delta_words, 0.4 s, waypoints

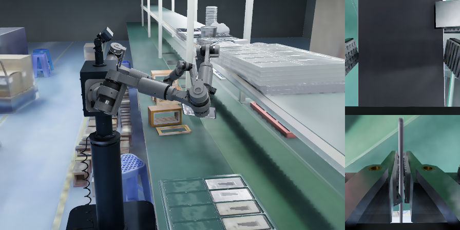R 163 522 1569, 17 88 45, -32 48 -81, 4. L 143 560 1605, 11 47 -88, -18 -86 -48, 81. Camera 829, 0 34 94, 100 0 0

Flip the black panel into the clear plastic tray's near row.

R left 1 down 1 near 1 tipaway 0 close 4 L right 3 up 4 away 8 tipaway 0 close 1
